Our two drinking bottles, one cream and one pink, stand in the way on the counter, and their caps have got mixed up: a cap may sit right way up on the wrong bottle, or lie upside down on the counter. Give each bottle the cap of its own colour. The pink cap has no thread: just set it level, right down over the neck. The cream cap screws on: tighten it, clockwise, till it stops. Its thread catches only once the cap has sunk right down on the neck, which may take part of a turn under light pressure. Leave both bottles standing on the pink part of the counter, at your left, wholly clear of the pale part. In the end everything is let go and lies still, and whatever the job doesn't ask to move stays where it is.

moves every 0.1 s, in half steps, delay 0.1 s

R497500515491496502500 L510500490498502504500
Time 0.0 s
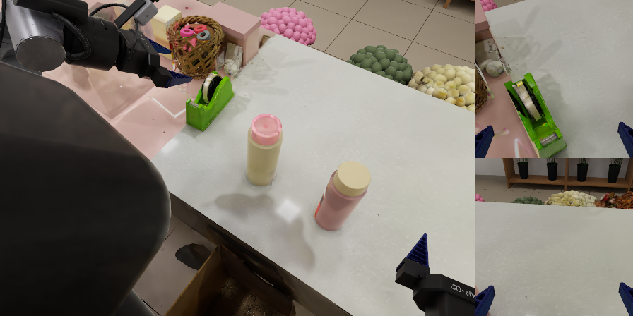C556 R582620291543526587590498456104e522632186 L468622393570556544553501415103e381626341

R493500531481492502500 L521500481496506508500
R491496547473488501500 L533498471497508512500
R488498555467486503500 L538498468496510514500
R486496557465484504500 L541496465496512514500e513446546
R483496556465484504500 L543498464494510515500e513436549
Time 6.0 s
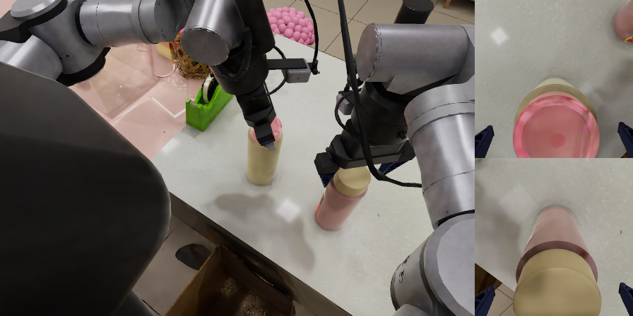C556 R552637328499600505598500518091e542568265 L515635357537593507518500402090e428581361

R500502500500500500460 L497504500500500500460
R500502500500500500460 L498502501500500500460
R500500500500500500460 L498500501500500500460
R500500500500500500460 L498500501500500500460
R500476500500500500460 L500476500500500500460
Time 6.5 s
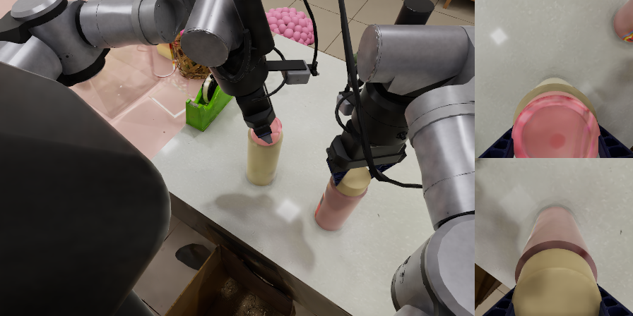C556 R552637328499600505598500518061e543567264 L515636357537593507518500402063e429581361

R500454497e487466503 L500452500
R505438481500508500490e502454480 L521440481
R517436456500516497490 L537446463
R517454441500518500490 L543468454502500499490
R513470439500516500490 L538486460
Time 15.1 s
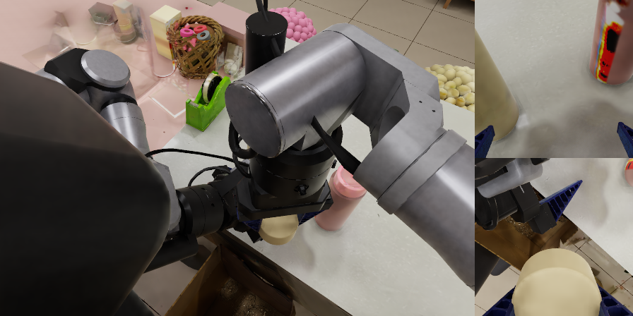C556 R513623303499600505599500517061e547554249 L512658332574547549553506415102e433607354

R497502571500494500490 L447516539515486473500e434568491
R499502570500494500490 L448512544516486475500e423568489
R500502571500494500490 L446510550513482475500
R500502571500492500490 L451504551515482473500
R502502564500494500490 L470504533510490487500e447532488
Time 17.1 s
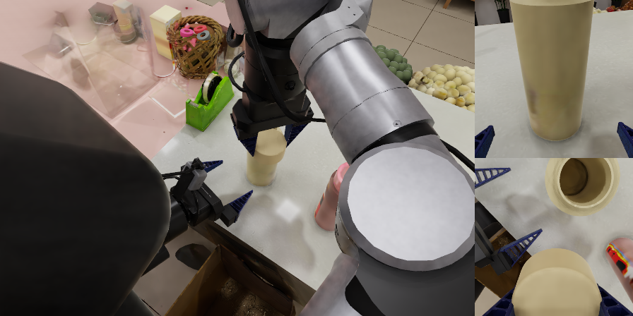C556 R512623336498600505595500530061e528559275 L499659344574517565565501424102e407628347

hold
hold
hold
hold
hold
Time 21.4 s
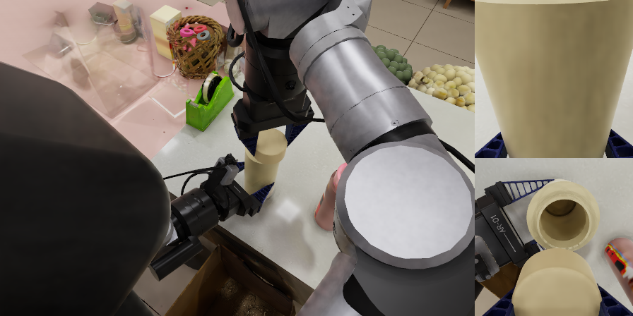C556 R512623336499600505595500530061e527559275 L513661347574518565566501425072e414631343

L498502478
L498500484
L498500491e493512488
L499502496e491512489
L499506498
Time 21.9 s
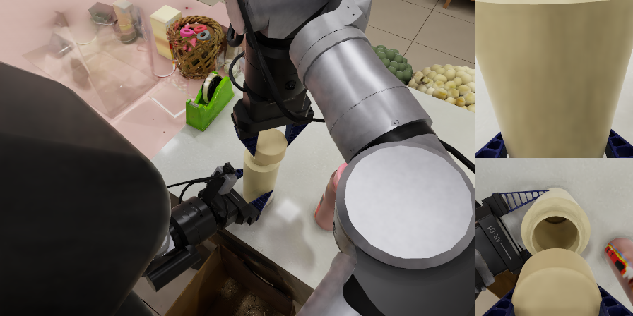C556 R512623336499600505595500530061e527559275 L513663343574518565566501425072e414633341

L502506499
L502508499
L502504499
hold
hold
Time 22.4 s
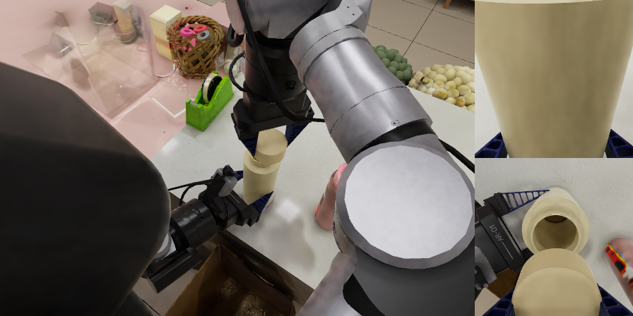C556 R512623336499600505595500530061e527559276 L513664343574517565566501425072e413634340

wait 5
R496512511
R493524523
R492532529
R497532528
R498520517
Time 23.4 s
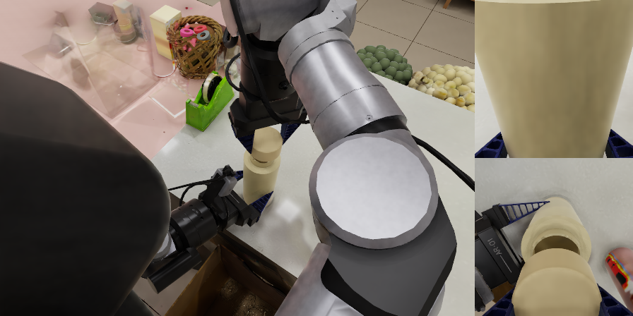C556 R511628342499600505595500531061e524562279 L513664343574517565566501425072e413634340

R501518504
R501520502
R502526499
R500524500
R499516498
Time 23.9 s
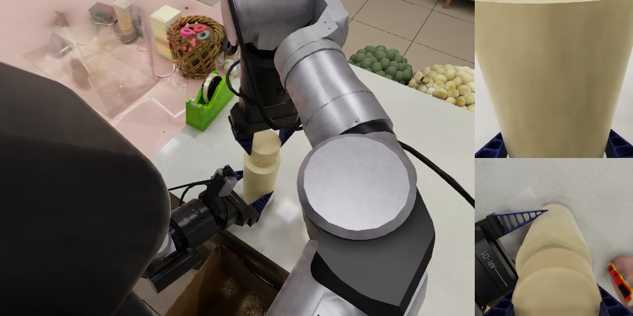C556 R511633343499600505595500530061e523564280 L513664343574517565566501425072e413634340

R499512498
R502516499
R502518499
R502518499
R502514499
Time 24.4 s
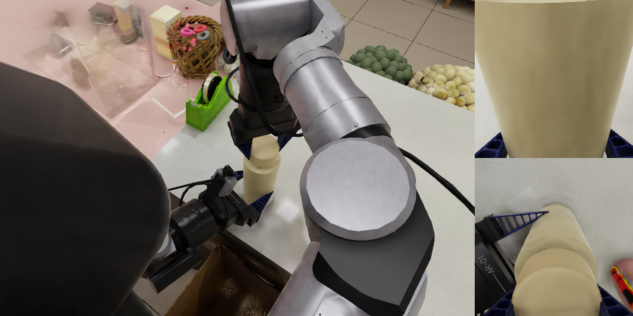C556 R510636342499600505595500530061e523566280 L513664343574517565566501425073e413634340

R503508500
R503508500
R503508500500512500490
R502508499500524500490
R502506499500544500490
R503504500500560500490
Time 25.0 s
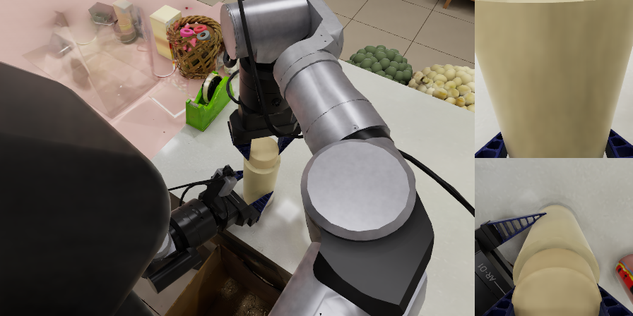C556 R510637342500600505599500512061e523566280 L513664343574517565566501425073e413634340

R503504500500580500490
R503504500500596500490
R503504500500600500490
R504504499500602500490
R504504499500558500490
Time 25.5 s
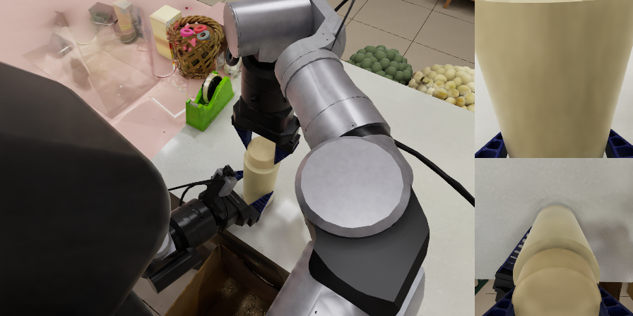C556 R511637343504600504573500432061e523565280 L513664343574517565566501425073e413634340

R504502499500512500490
R504502499
R504504499
R504504499
R504504499
R504502499
R504502499
R504504499
R504504499
R502502499
R502502499
R504504499
R504504499499514498509
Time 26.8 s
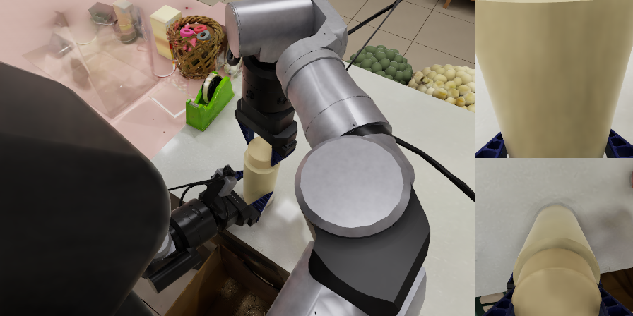C556 R511637343503600504569500428061e523565280 L513664343574517565566501425072e413634340

R503502498499526498500
R503502498500544500500
R502502499500560500500
R503502498498580501500
R503502498498596501500
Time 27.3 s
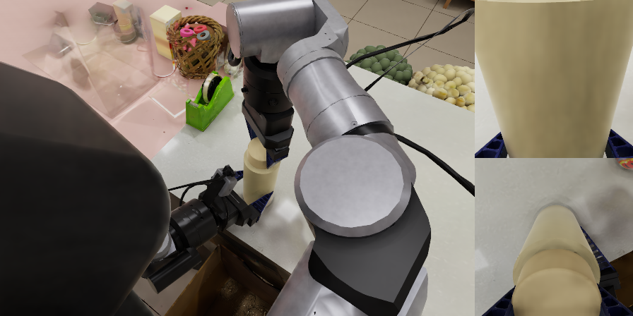C556 R511637343505600501528500404062e523565280 L513664343574517565566501425072e413634340

R504502499499602498500
R502500499499600498500e508508497
R500500500500600500500e510510497
R491500502502600503500
R494498502501600502509
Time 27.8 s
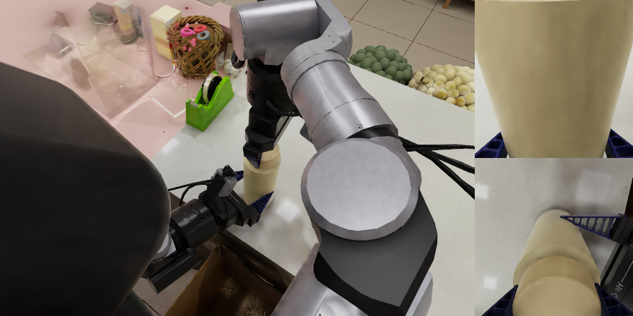C556 R513637342504600496437500423062e524565279 L513664343574517565566500425073e413634340

R497498502501600502500
R498498501502600499500
R500498500502600499500
R501498502500556500500e508508497
R501498502500512500500e506514501
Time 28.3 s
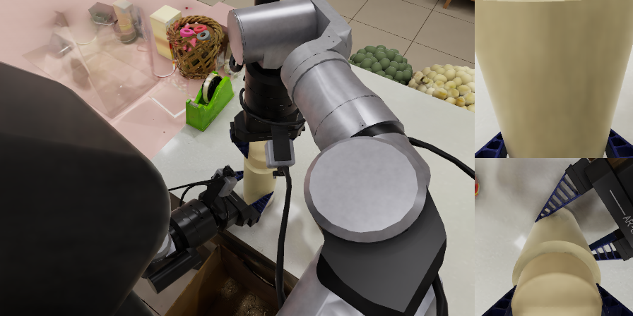C556 R512637342501600494400500493062e525563278 L513664343574517565566501425073e413634340

hold
hold
hold
hold
R500498500501500502521
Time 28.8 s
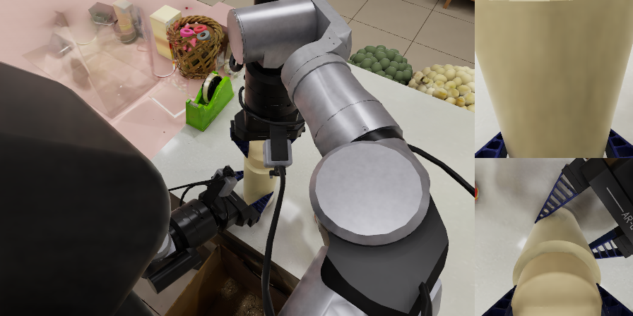C556 R512637342500600494400500493062e526565278 L513664343574517565566501425073e413634340

R500498500501500502521
R499500498500500500513
hold
R497476500
R497450500
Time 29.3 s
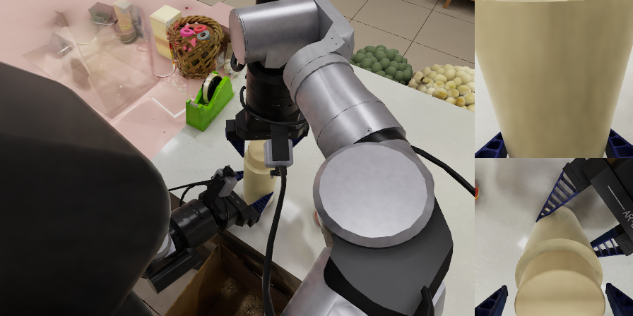C556 R512636341500600494400500493082e525563278 L513664343574517565566501425073e413634340

R498416501 L495478504
R501400502 L491456505
R509420493501496502500 L472452522503496498490
R518450481501492502500 L457454536505494493490
R525468473500490500500 L444470542503494495490e437484514
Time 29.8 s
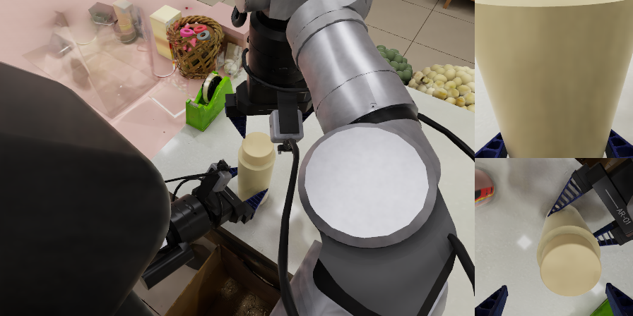C556 R514618340500600495400500490082e524556276 L507659345573519566567502426072e408632343

R519472472500488500500 L444476539502496496490e432484510
R519482470500488500500 L444478539502494496490
R524490469500486500500 L445474540503494495490
R524496466500486500500 L444476539503494495490
R524498466500488500500 L444478539503496495490
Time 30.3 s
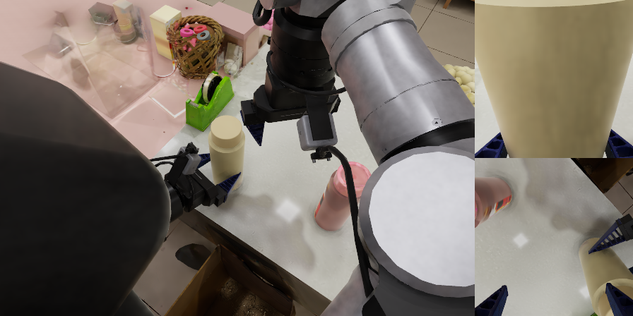C556 R521614332501600495402500479082e531554269 L491658354570519569570501428072e393626346

R524498466500488500500 L446478538502496496490
R524500466500486500500 L446476538503494498490
R525500467501486502500 L447476536505496496490
R524498469501488502500 L447476539505496496490e447456501
R525498467498488501500 L447478542505494496490e449454500
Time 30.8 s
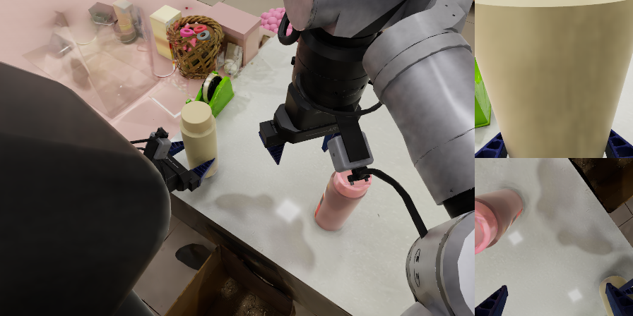C556 R527614324502600496405500468082e539553261 L476657362567520571572501431072e381615348

R524498466498486501500 L449476545503494495490
R524500466500488500500 L450478547505496496490
R524498466500488500500 L453476547505496496490
R525498467500486500500 L456478550505494496490
R525498467500488500500 L458478553505494496490
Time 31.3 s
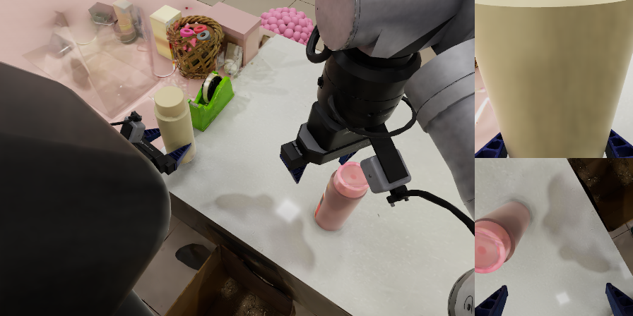C556 R534613316502600496410500457082e545553253 L462656373564520575576500435072e371603349

R524500466500488500500 L460480556508496497490
R526500465498488501500 L464480558508496497490
R526498465498488501500e511490466 L467482562506494498490
R525498467500488500500e510488464 L471482563506494498490
R528498468500488497500 L476484567506494498490
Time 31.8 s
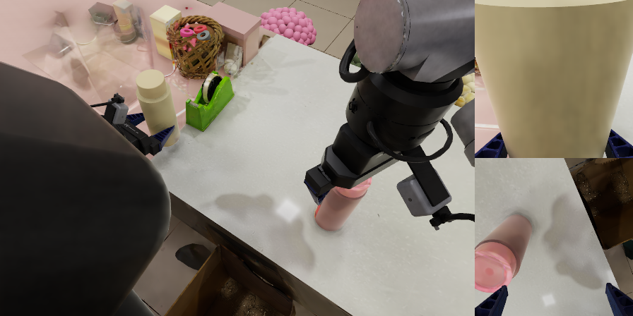C556 R540613308502600496415500447082e549553245 L451656386559520578580500439072e368593349

R525498467500488500500 L482484570506494498490
R526500465500488500500 L488482573508494497490
R526498465500488500500 L492484575508494497490e497492500
R524498466498488501500 L495484575508496497490
R525498467498488501500 L492486575505494496490
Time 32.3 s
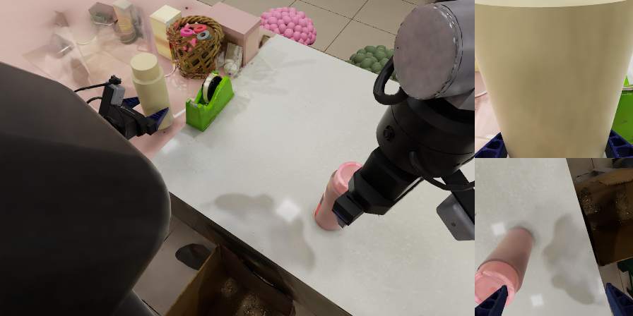C556 R547612300503600496422500437082e552552237 L445658403554520582583501445072e367589350

R525498467500488500500 L492488575506494498490
R524498469500490500500e502492468 L497480571508496497490
R516500478500494500500e500490477 L501480547508498497490
R512498483500494500500 L506494531506498498490
R512498483500492500500 L509506524
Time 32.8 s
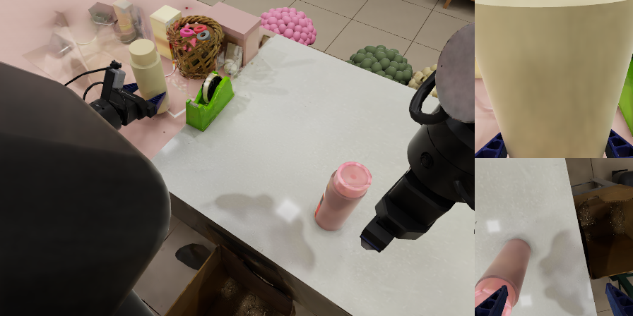C556 R552612294503600496428500430082e553552230 L442660415550520584586501449072e368590350

R514498482500494500500 L509506524505500496490
R510500484 L507500522506500498490
R505500491500498500500 L511492514506502498490
R507500489499496498500 L510490510505502496490
R509500488 L509492505
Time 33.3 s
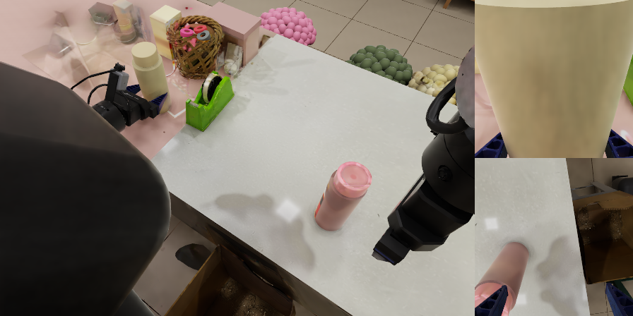C556 R554612291504600497431500427082e553552227 L442664418550519585586501449072e370594350

R509500488500496500500 L510494503
R509500488 L508496501
R509500488500496500500 L508498501
R507500489 L508502501
R505500491e495490491 L506502501
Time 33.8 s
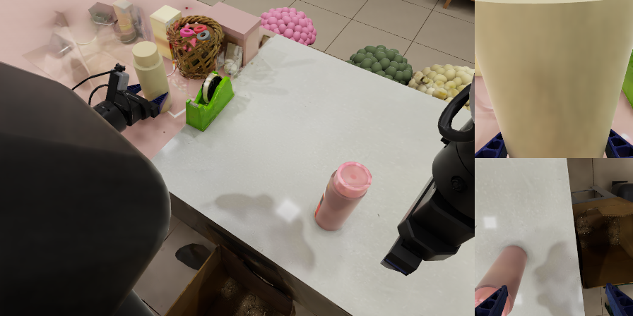C556 R556612288504600497434500425082e553552225 L442663419550517585586501450073e370595350

R503500495e495490494 L504502499
R502498496 L506502498
L506502498
L506502498
L506502498
L506502498
L506502498
L506502498
L505502496
L505502496
L506502498
L506502498
L505502496
L505502496500502500531
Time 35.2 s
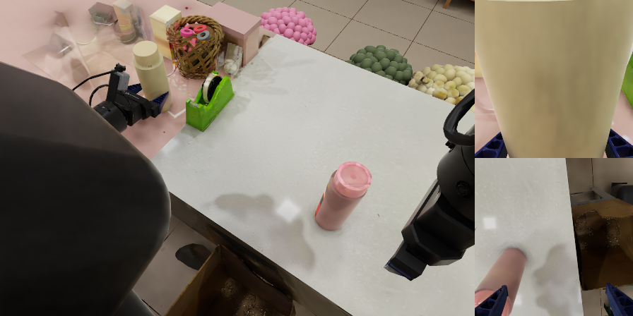C556 R557612288504600497434500425082e553551224 L442664419550516585586501450073e370596350

L506502498500502500531
L506500498500502500526
L504488505503500500507
L496486488
L486486473
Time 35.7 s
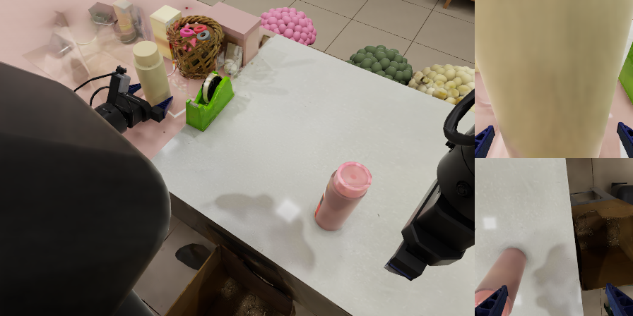C556 R557612288504600497434500425082e553551224 L442664418550517585586501449102e369595350

L475490451
L469490441500502500500
L484490431500506500500
L497492428498508501500
L525494435498514501500
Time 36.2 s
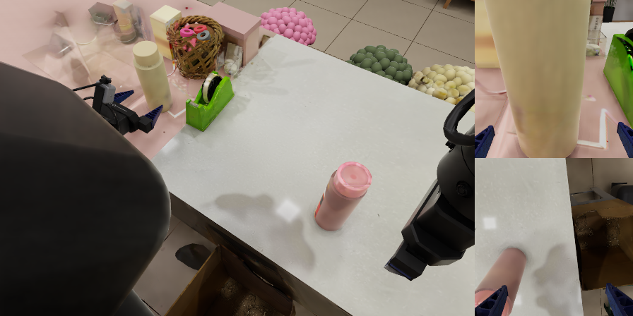C556 R557612288504600497434500425082e553551224 L438661403553517583584501446102e366592348

L541498442500516500500
L554498450499518498500
L560500453499518498500
L562496456500518500500
L561498455500518500500
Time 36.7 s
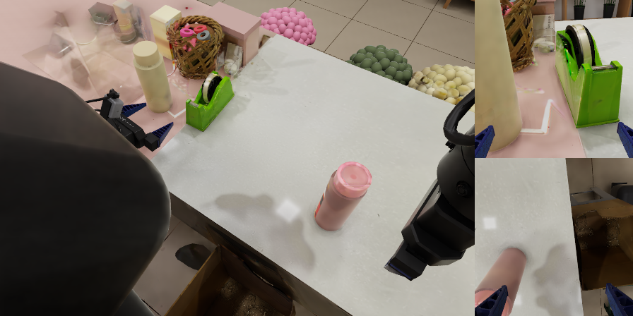C556 R557612288504600497434500425082e553551224 L451661390565517574575501434102e366594348

L562498456500520500500
L562498456500520500500
L562496456502518499500e505524496
L561496455500518497500e505526496
L559498456499518498500
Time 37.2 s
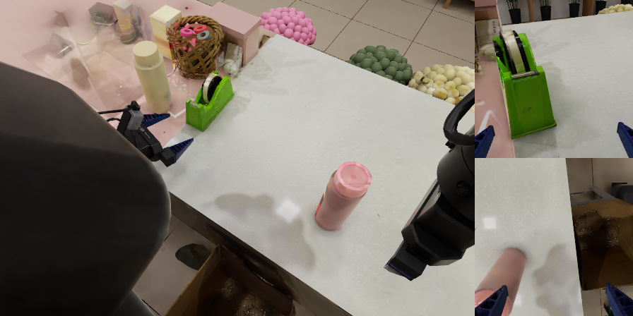C556 R557612288504600497434500425082e553551224 L466661379576517562563501422102e369599348

L561498457500518500500
L562494456500518500500
L561496455500518500500
L561496455499518498500
L562498456499518498500
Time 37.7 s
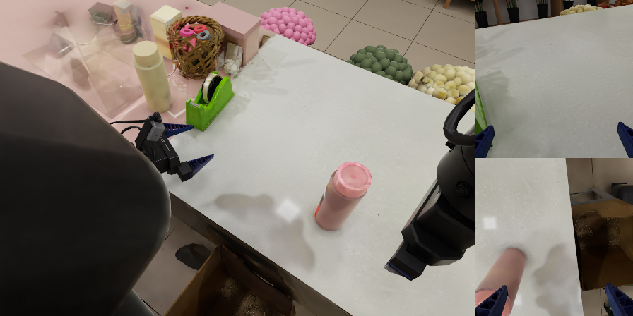C556 R557612288504600497434500425082e553551224 L481660367585517549550500413102e373604350

L561498457502518499500
L561498457502518499500
L561498457500518500500
L561496457500518500500
L561496457502518499500e523526500
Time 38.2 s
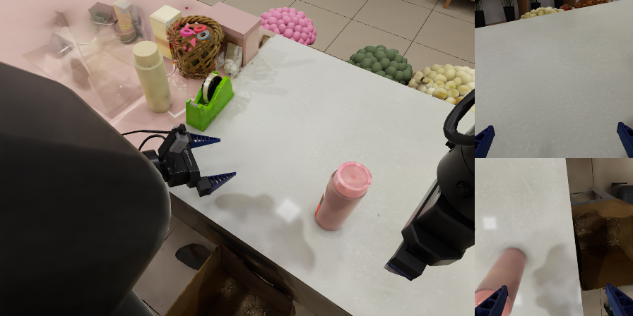C556 R557612288504600497434500425082e553551224 L496660356592517535535500406102e380609351

L558498457502518499500e524526499
L558498460500518500500
L560496460501518502500
L561496457502518499500
L559496456502518499500
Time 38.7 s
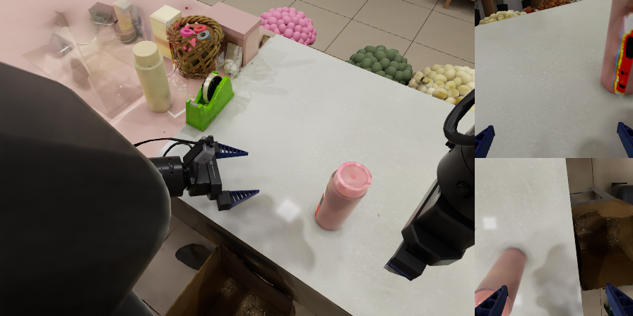C556 R557612288504600497434500425082e553551224 L511660345597517519519500402102e388614352

L559498459500518500500
L561496457502518499500
L556498461502518499500e539520498
L547498469500514500500e533516497
L538496480502510499500
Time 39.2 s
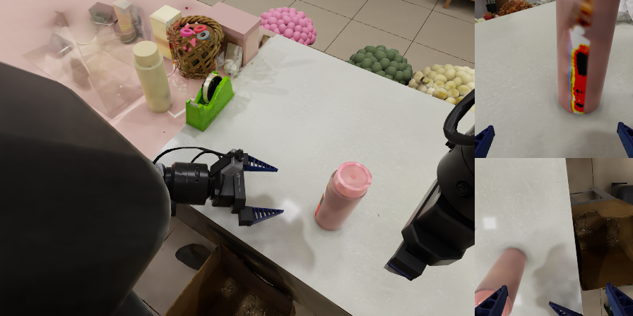C556 R557612288504600497434500425082e553551224 L525660334598517504504500400102e398618353

L523496487502506499500
L517498489500504500500
L519498488500506500500
L519498485503506500500
L515498490503504500500
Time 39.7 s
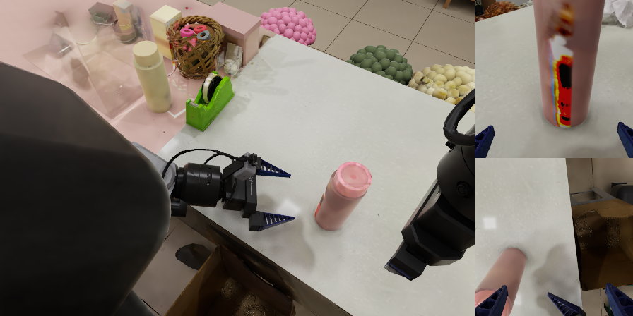C556 R557612288504600497434500425082e553551224 L530660331599517499499501400102e403619353

L513498490500504500500
L512498493
L512498493500504500500
L511498494
L511498494
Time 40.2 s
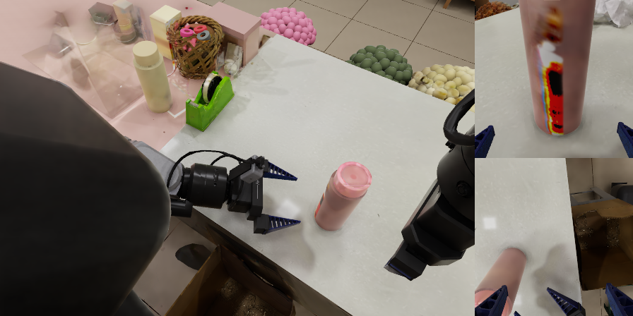C556 R557612288504600497434500425082e553551224 L533660329598518496496501400102e406619353

L508498494502502499500
L503498498e499506496
hold
hold
hold
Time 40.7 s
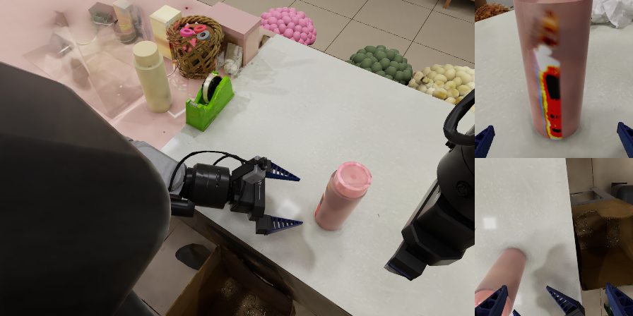C556 R557612288504600497434500425082e553551224 L533660328598517495495501400102e407620352

hold
L514504499
L529506498
L546508497
L554510498
L533506500
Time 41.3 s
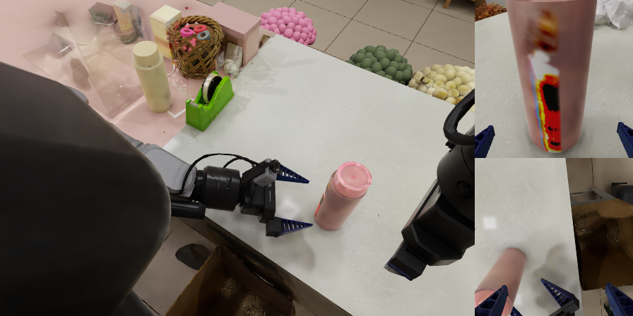C556 R557612288504600497434500425082e553551224 L542661327598517495495501400102e413622351

L530506502
L536508500
L537504499
L521502504
L517500502
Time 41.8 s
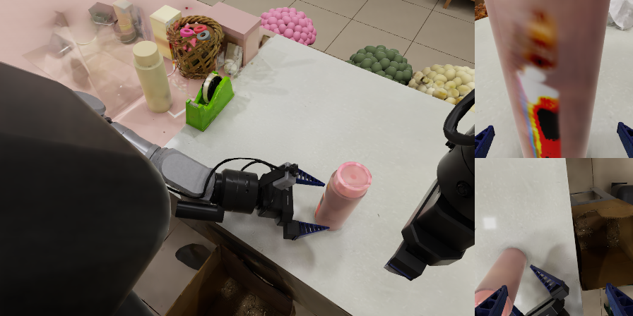C556 R557612288504600497434500425082e553551224 L549663327598517495495501400102e420624349

L518502501
L520500500
L514500502
L514498502
L513500500
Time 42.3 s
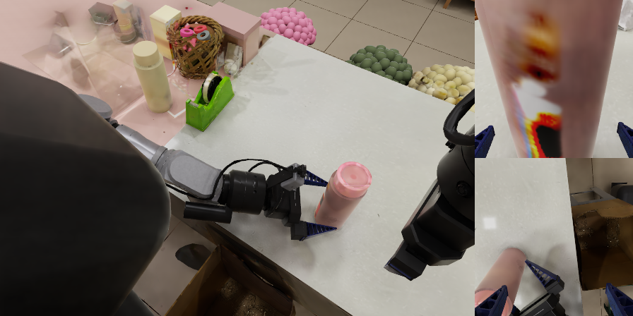C556 R557612288504600497434500425082e553551224 L552664327598517495495501400102e424625347

L513500500
L513500500
L510498503
L504496502
hold
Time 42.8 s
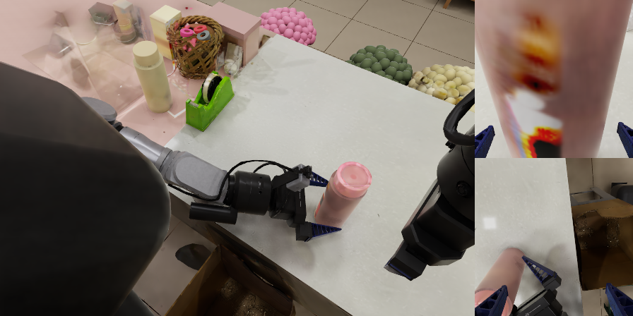C556 R557612288504600497434500425082e553551224 L555664326598517495495501400102e426625346

hold
hold
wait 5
L501500502500500500460
L501500502500500500460
L500500500500500500460
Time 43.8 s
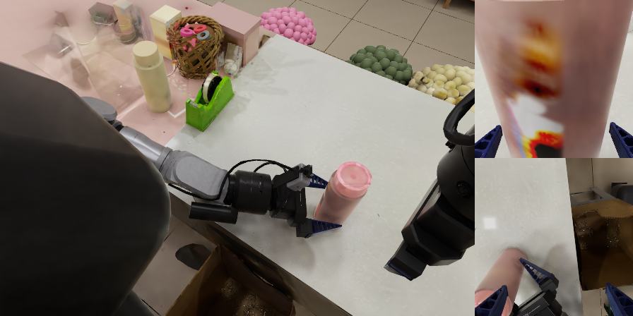C556 R557612288504600497434500425082e553551224 L555664327598517495495501400070e426625346

L500500500500500500460
L500500500500500500460
L500500500500500500460
L494476502500500500460
L489454506500498500490
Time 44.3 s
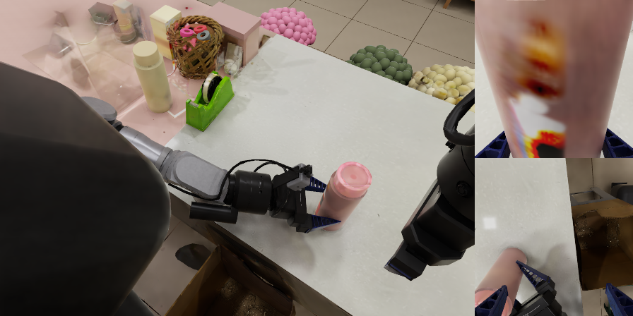C556 R557612288504600497434500425082e553551224 L554663327598518496495500400069e424624348

L470452516500492497490
L449470522500488497490
L437488529500486500490
L437490529500486500490
L435490528500486500490
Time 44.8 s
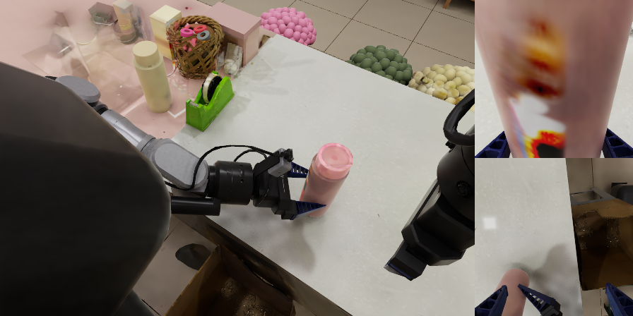C556 R557612288504600497434500425082e553551224 L542656334598517506506501400069e415618353

L435490528500486500490
L437488529500486500490e436504497
L438488531499486498490e435506492
L436488532499484498490
L436488532500484500490
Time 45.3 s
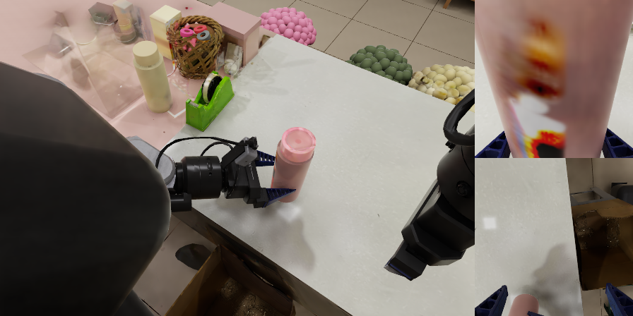C556 R557612288504600497434500425082e553551224 L525654343596518520520501402069e400617354

L438486531500486500490
L438488534500486497490
L436490532500484497490e443492486
L436492532500484500490
L436490532500486500490
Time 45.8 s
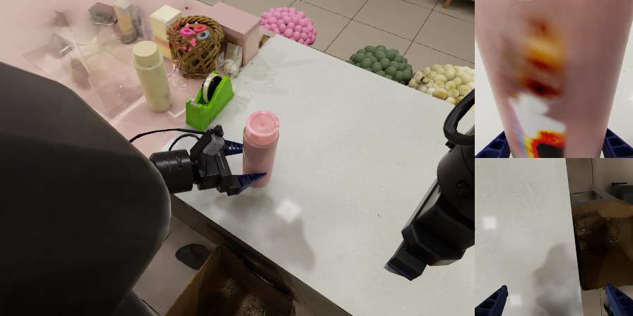C556 R557612288504600497434500425082e553551224 L509653351593518532533501406069e387613352

L438490534499484498490
L436494532500484500490
L436494532502486499490
L436496535502486499490e452482481
L436498535500484500490e455482482
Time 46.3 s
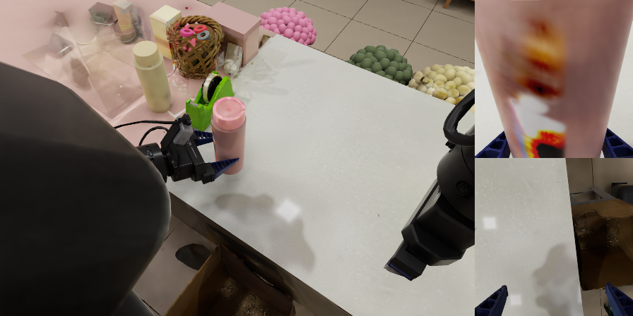C556 R557612288504600497434500425082e553551224 L493652360588517544545501411069e376607350

L436496535500484500490
L436496535502484499490
L435498533502484499490
L435500533500484500490
L438500534500486500490
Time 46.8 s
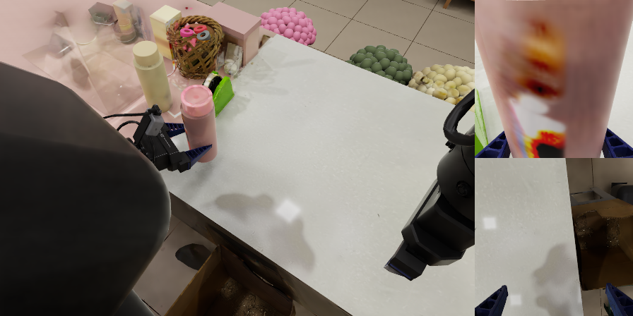C556 R557612288504600497434500425082e553551224 L476652369581518557557501418069e367601347

L438502534502486499490
L436504535503484500490
L433506535501484502490
L436502535500484500490
L434504536502484499490
